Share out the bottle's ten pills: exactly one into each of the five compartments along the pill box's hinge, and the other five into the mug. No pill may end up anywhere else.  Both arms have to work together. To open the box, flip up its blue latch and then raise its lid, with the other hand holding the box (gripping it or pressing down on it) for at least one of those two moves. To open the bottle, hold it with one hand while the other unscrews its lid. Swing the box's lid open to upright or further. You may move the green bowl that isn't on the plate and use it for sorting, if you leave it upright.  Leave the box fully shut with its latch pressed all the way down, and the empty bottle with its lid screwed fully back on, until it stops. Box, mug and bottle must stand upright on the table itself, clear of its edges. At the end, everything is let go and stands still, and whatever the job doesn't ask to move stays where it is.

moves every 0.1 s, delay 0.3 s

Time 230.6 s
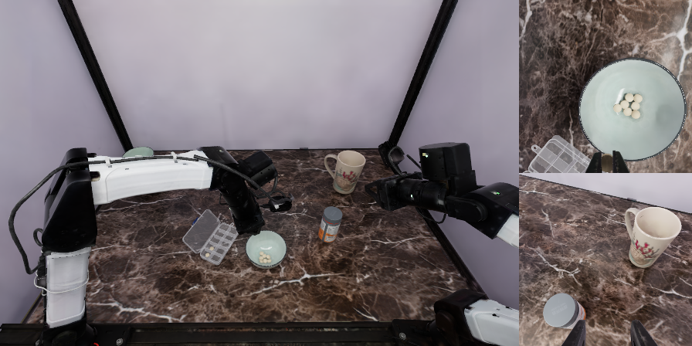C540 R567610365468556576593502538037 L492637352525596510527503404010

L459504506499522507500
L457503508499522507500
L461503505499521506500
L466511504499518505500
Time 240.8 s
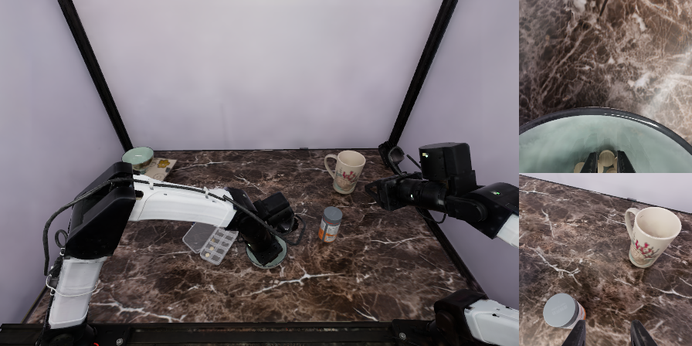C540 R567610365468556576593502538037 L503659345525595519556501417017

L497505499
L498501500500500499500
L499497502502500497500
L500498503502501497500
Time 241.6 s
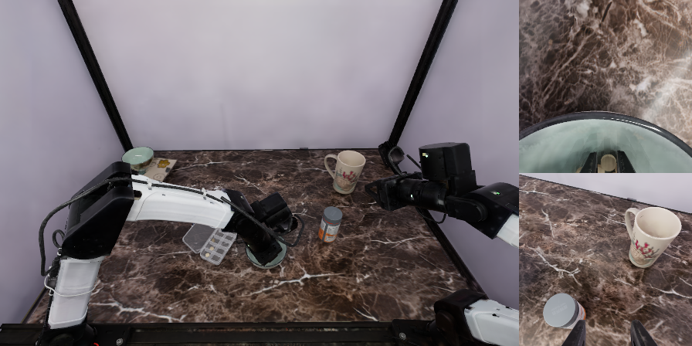C540 R567610365468556576593502538037 L503659346528594520556501417017

L500503501
L499503500
L499502500
L499502500
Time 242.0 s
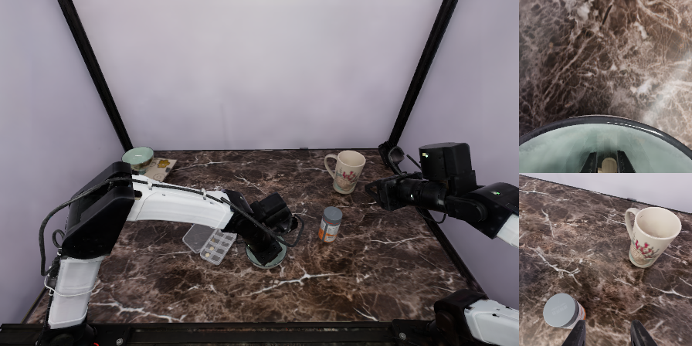C540 R567610365468556576593502538037 L503659347529594521556501417017

L499502500
L498502500
L499502500
L499502500
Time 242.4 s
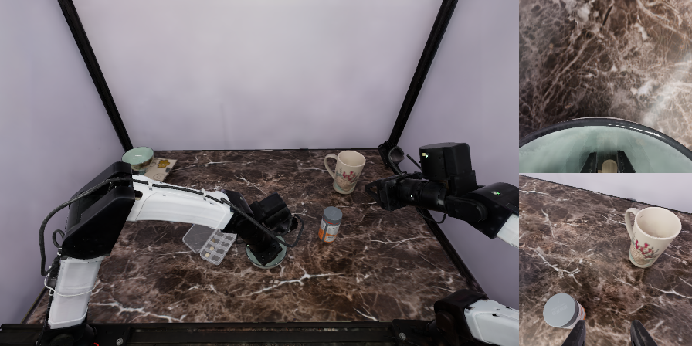C540 R567610365468556576593502538037 L503659347529593521556501417017

L499502500
L499502500
L499502500
L499502499
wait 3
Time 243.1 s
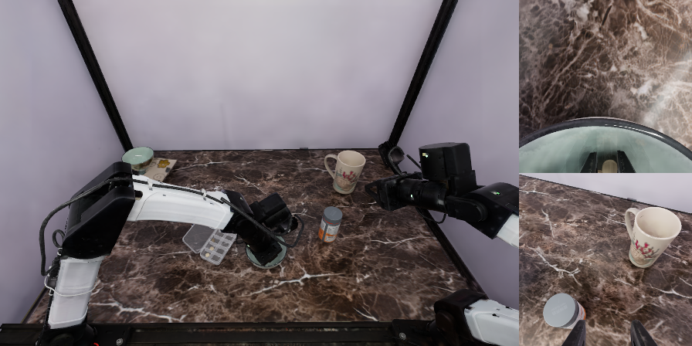C540 R567610365468556576593502538037 L503660347529594521556501417017

hold
L499499499
L498498498
L497499498
L497499497
L497499497500499500491
L497499497500499500491
L496499497500499500495
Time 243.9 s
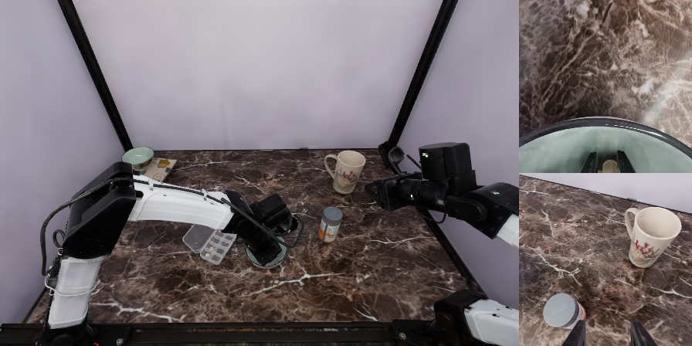C540 R567610365468556576593502538037 L503660347528594520556501417017

L497499497
L497499497
L497499497
L498491498
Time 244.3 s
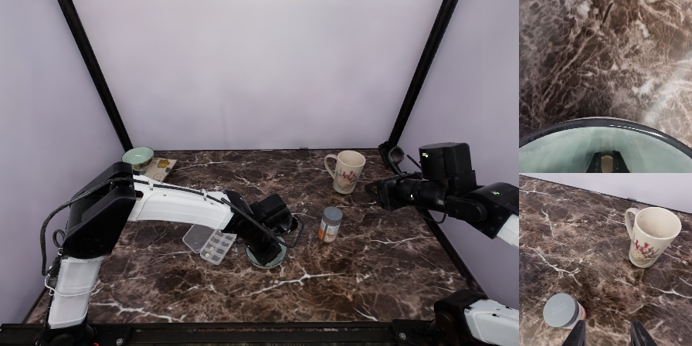C540 R567610365468556576593502538037 L503660347528594521556501417010

L499482498
L498466498499502501500
L498450498499504502500
L498442498498511503500
L498439499498517502500
L496446499498519503500
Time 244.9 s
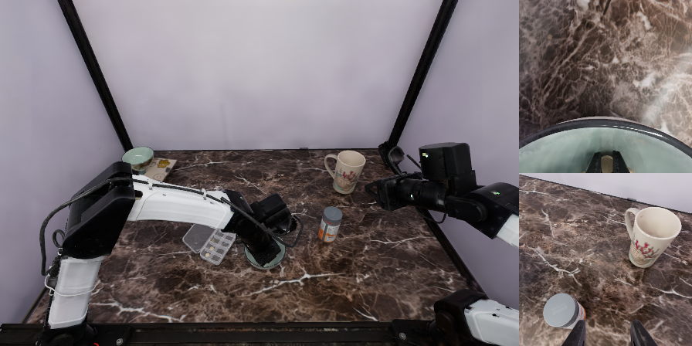C540 R567610365468556576593502538037 L502659346525595519555502417010

L493453497497520503500
L495464499498514501500
L498473499499509499500
L500481499500505498500
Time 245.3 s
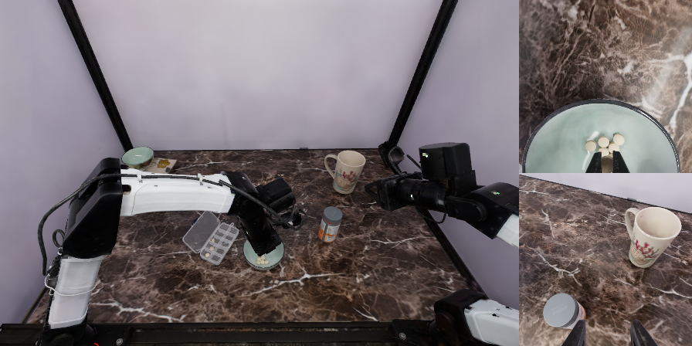C540 R567610365468556576593502538037 L501648345521597512544502410010

L504482501501503496500
L507481503502502495500
L508481504502502494500
L508481504502501494500
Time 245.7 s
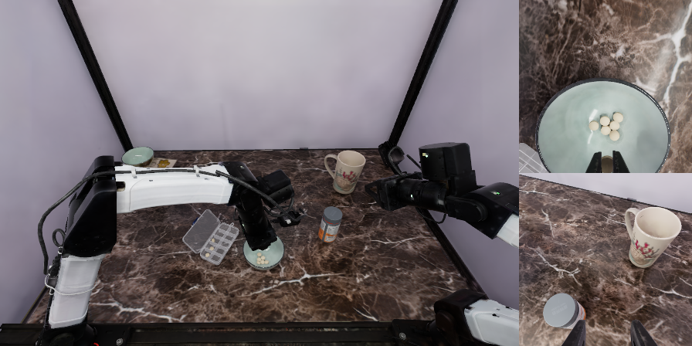C540 R567610365468556576593502538037 L498645344517598508536501407010

L507484503502501495500
L504487503502500496500
L503490502501500497500
L501494502
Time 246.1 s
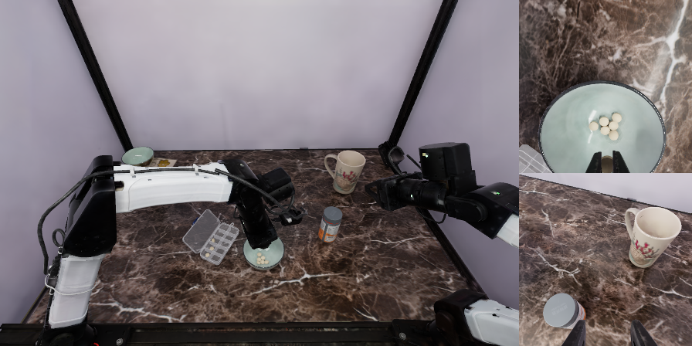C540 R567610365468556576593502538037 L499643344519598508534501406010

L501499501
L500502500
L500503500
L500502499
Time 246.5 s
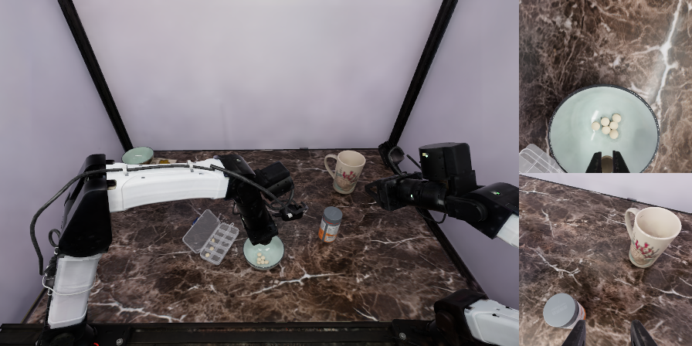C540 R567610365468556576593502538037 L500640345522597509534501406010

L500502500
L500502499
L500502499
L500502500
L500502500
L500502500
L500502500
L500502500
L500502500
L500502500
L491493505501505500500
L482483511502510500500
L470482518502517501500
L459482521502521503500
L454490519501525506500
L452501516500528509500
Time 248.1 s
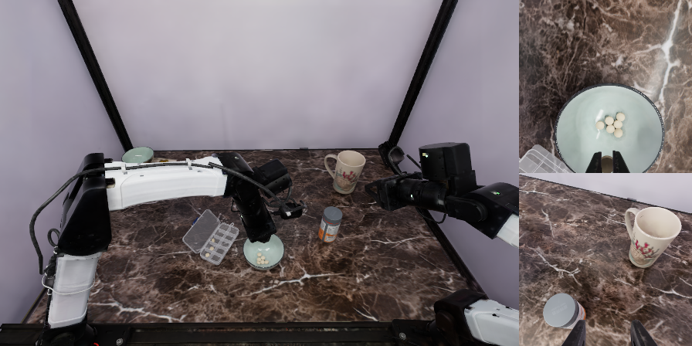C540 R567610365468556576593502538037 L499639347523597508530501405010

L453512512498530510500
L454519511497530511500
L464516505497524509500
L466517505497523508500
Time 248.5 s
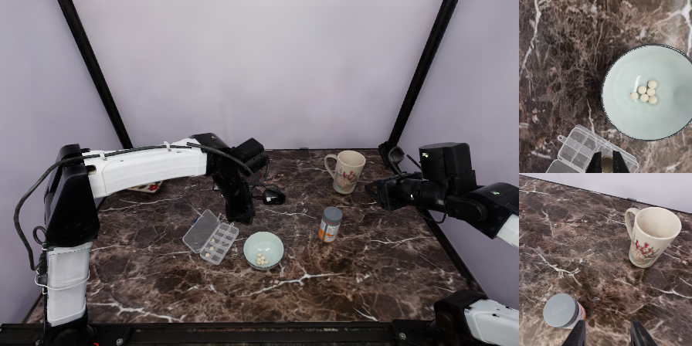C540 R567610365468556576593502538037 L487634356522597507512505401010

L465521505496523508500
L470520502496519507500
L473525502496515506500
L478529500496511505500
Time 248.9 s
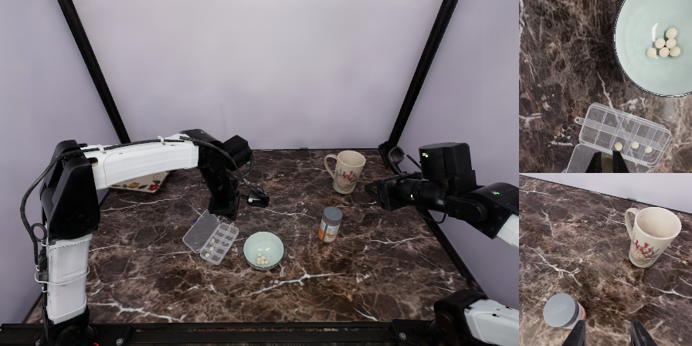C540 R567610365468556576593502538037 L477638362517598503491505401010

L483532498496509504500
L489530499497506503500
L493527500497504502500
L494525500497502502500
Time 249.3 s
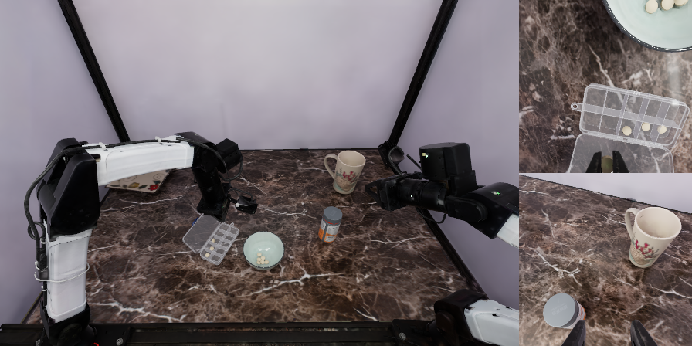C540 R567610365468556576593502538037 L469643364513599500478502402010

L495525499497502502500
L495524497496501502500
L496524496496501503500
L496525495496501503500
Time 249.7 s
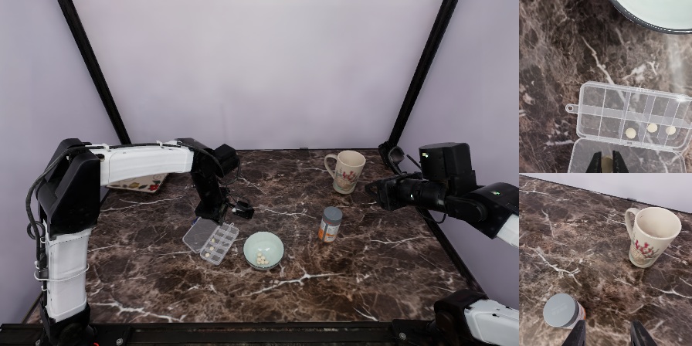C540 R567610365468556576593502538037 L467647365513599500474503403010

L495526495495501503500
L495526494495501503500
L495522494495500503500
L495519494495500503500
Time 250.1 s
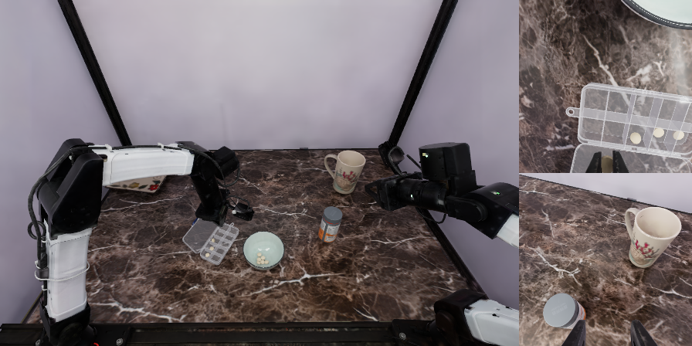C540 R567610365468556576593502538037 L467650366514599501474504404010

L495517493495500503500
L495516493495500503500
L495516493495500503500
L495516493495500503500
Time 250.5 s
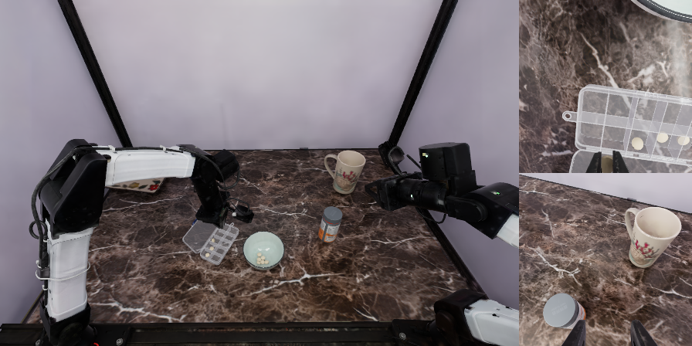C540 R567610365468556576593502538037 L467652366514599501474504404010

L495515493495500503500
L496510495497500502500
L498503497
L500499499
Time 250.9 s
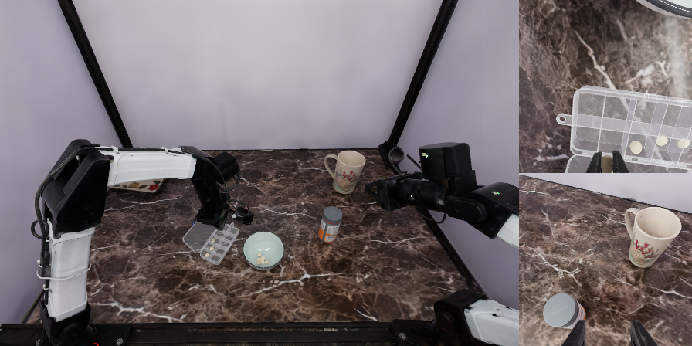C540 R567610365468556576593502538037 L467654365512599499474502404010

L501498501
L501497501
L501498501
L501497501
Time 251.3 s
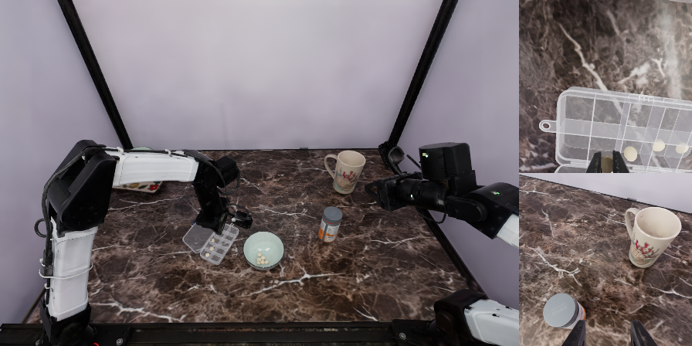C540 R567610365468556576593502538037 L466656364511599496474499404010

L501497501
L501498501
L501498501
L501498501
L501498501
L501498501
L501498501
L501498501
L500498501
L501498501
L501498501
L502493502
L502489503
L502492503
L501498501
L498502498
L498503497
L497503497
L497503497
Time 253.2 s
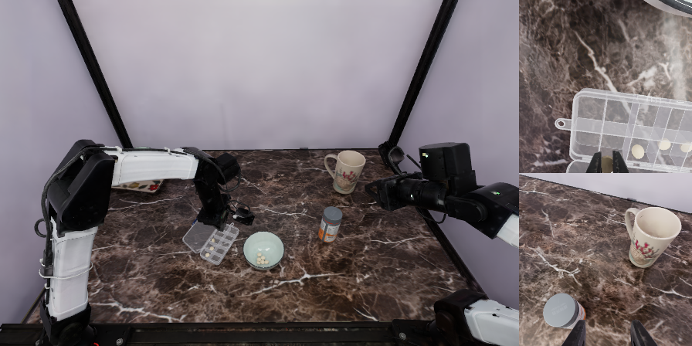C540 R567610365468556576593502538037 L467655366512599498474501404010

L496503497
L496503496
L497503497
L497503497
L497503497
L498502498
L498502497
L498502498
L498502498
L499502499
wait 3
L500501500500500500508
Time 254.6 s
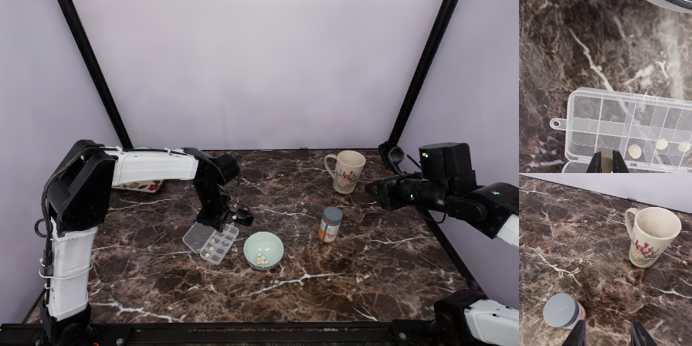C540 R567610365468556576593502538037 L467655365512599497474500404010

L500501500500500501508
L500501500500500501506
hold
hold
hold
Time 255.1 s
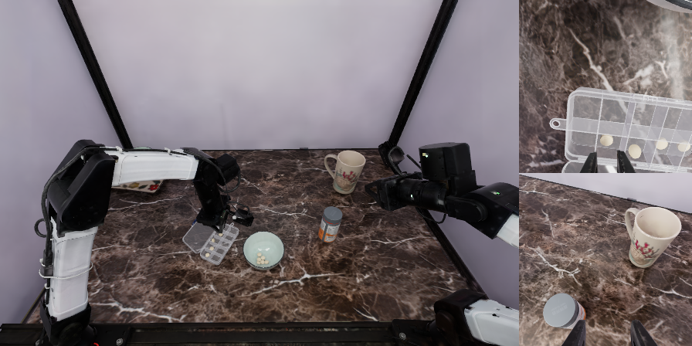C540 R567610365468556576593502538037 L467655365512599497474500404017

L502482501501498499500
L505463501503497497500
L514449496503489496500
L523439491504482494500
L529440483504476493500
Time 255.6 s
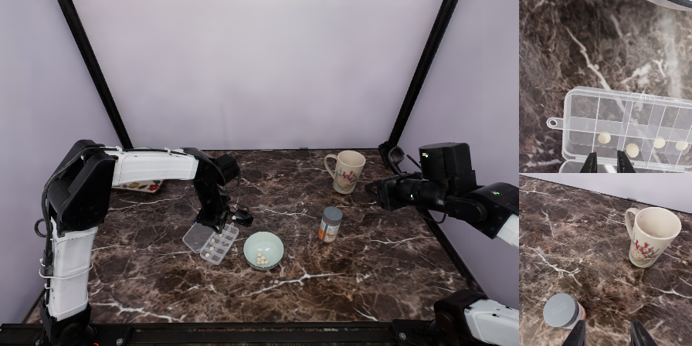C540 R567610365468556576593502538037 L466655365511599496474499404017

L531445479503473493500
L531461479502471494500
L531474481501469495500
L531485482501468495500
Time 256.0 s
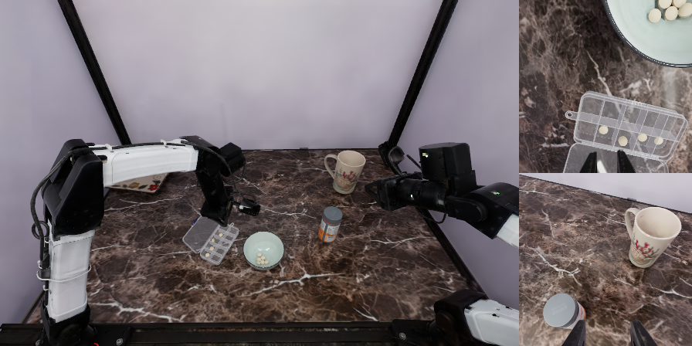C540 R567610365468556576593502538037 L472643362514599499487501401017

L534490483502468495500
L537492485503467494500
L541493487504467493500
L543500488505469492500
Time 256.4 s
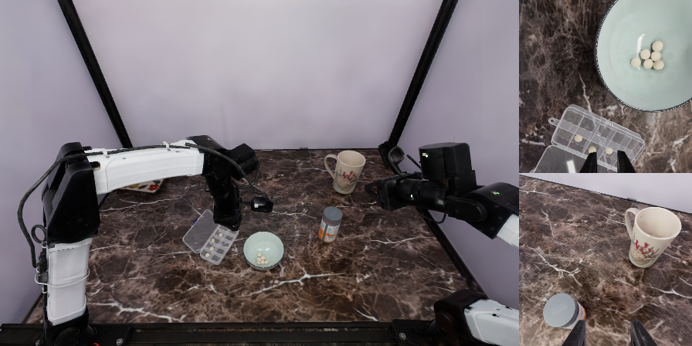C540 R567610365468556576593502538037 L480639354514599501511499401017

L544507489505471492500
L538510492505476493500
L534510495504480493500
L524505501504486494500
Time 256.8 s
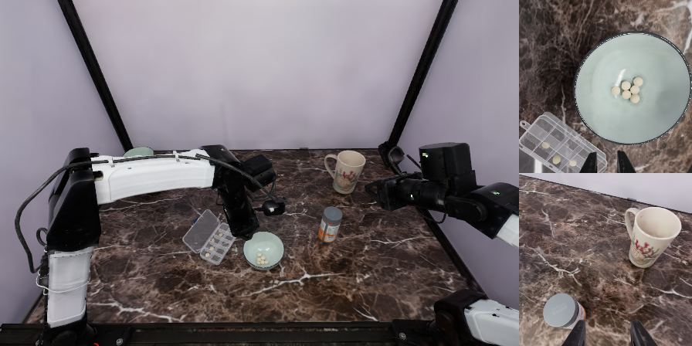C540 R567610365468556576593502538037 L489640347515599505536500407017

L518499505504490494500
L514495507505494495500
L512494506504496495500
L512494506504497495500
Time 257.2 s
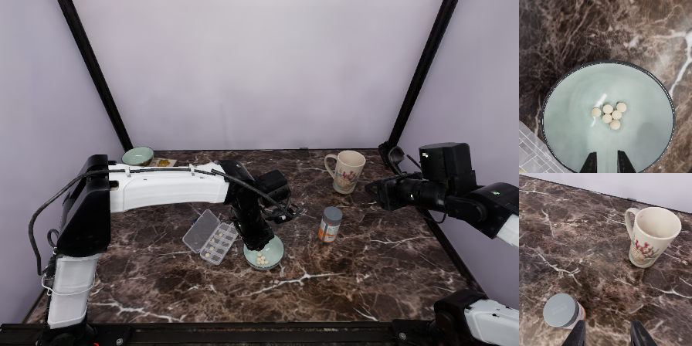C540 R567610365468556576593502538037 L495644343515599508551500414017

L512494505504498495500
L511494504504499496500
L508495503503500497500
L505496502
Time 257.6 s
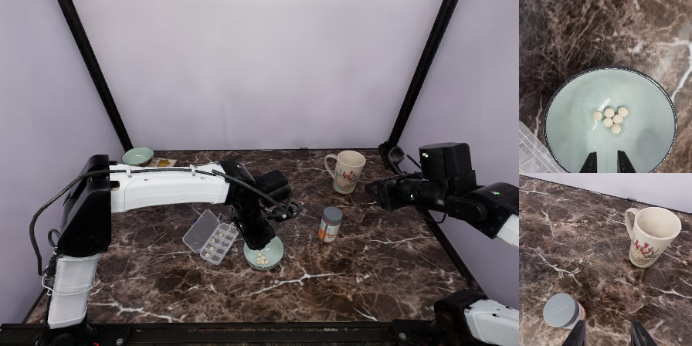C540 R567610365468556576593502538037 L496644344516598510554500416017

L503497502
L501498501
hold
hold
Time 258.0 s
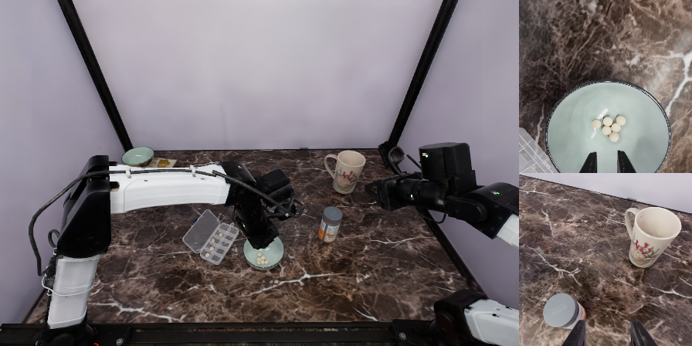C540 R567610365468556576593502538037 L498643345518597513554501416017

L498501499
L498501499
L498501499
L498501499
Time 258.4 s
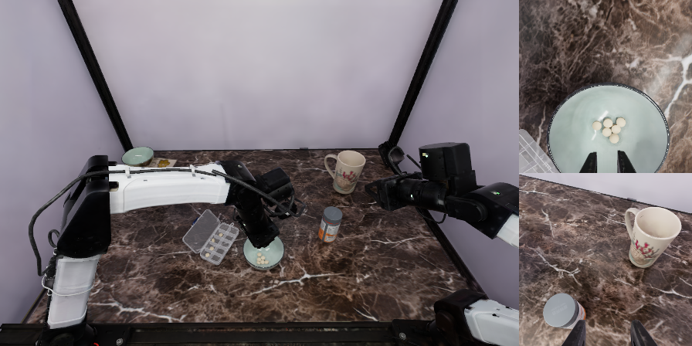C540 R567610365468556576593502538037 L499643345519597513554501416017

L498501499
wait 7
L502512501
L505523503
L506522503
L507528503
L506527503
L506526503
L506524503
L506521503
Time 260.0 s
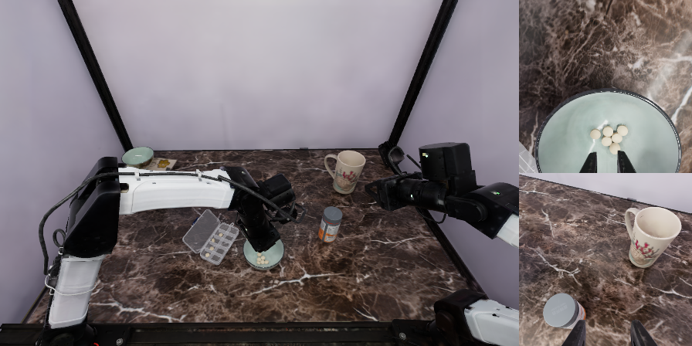C540 R567610365468556576593502538037 L499648345518598513554501416017

L505518503
L505515503
L504514503
L503514502
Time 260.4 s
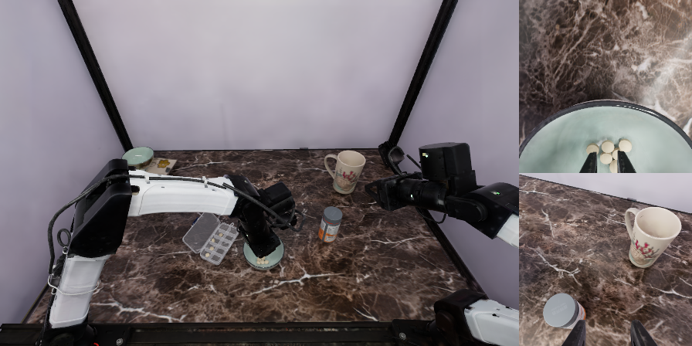C540 R567610365468556576593502538037 L500654346518598513554501416017

L502513502
L502513502
L502512502
L502511502
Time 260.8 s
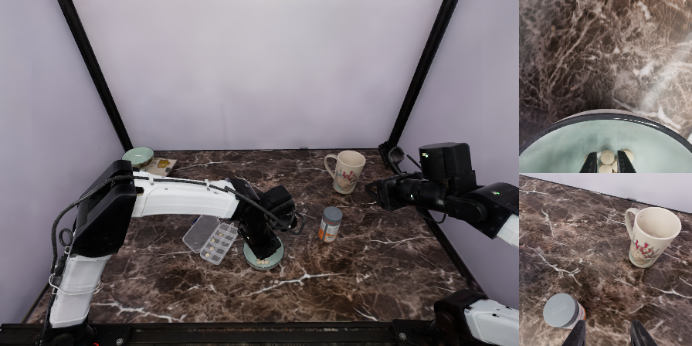C540 R567610365468556576593502538037 L500656346519597513554501416017

L501510501
L501508501
L501508501
L501507501
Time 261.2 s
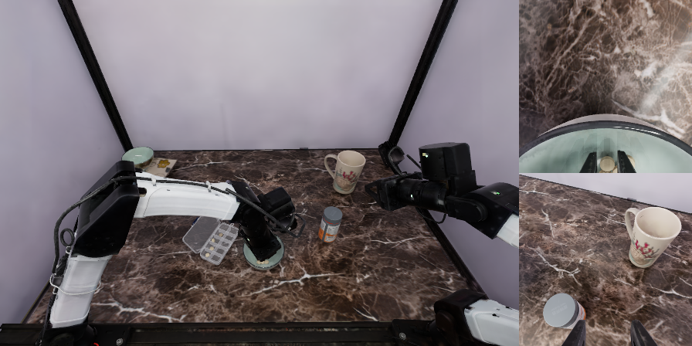C540 R567610365468556576593502538037 L500658346519597513554501416017

L501507501
L500506501
L500504501
hold
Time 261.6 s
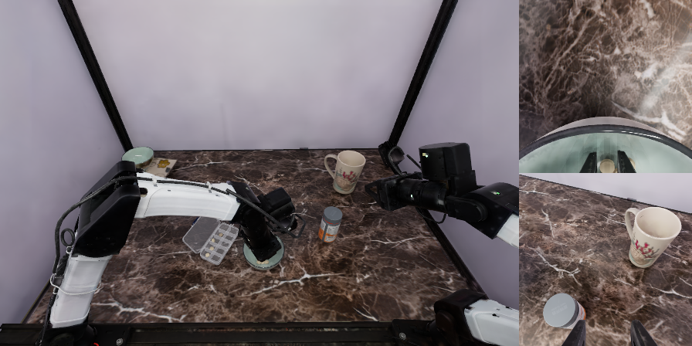C540 R567610365468556576593502538037 L501658346519597513554501416017

hold
hold
hold
hold
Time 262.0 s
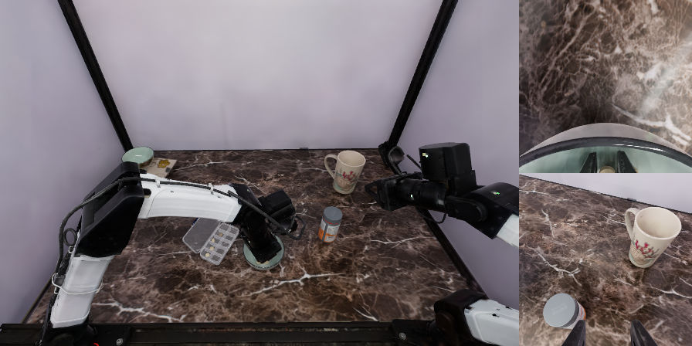C540 R567610365468556576593502538037 L501660346518597513554501416017

L499499499
L497498498
L496499497
L494498497
L494498497
L494499497
L494498497
L494498497
L494498497
L494499497
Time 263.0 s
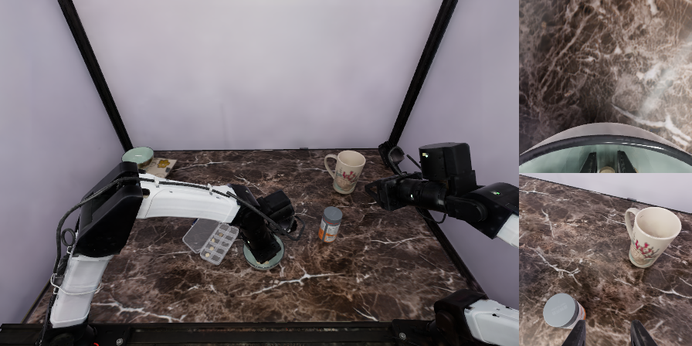C540 R567610365468556576593502538037 L501660346519597514554501416017

L494499497
L494499497
L495499498
L495498498
L496498498
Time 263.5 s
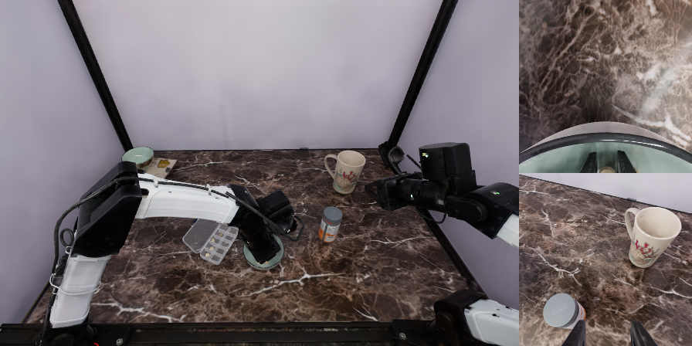C540 R567610365468556576593502538037 L501660346520597514554501416017

L497498498
L498498498
L499498499
hold
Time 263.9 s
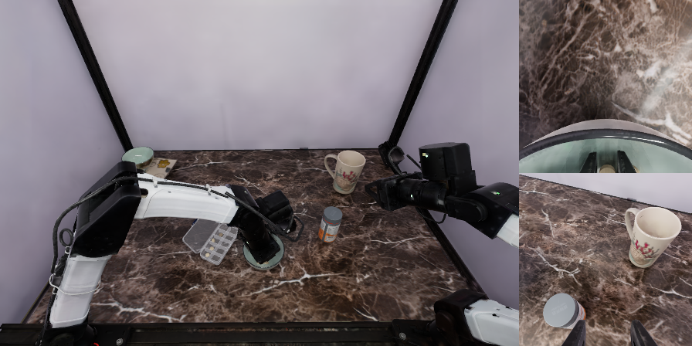C540 R567610365468556576593502538037 L500660346520597514554501416017

hold
hold
L501498501
L502498501
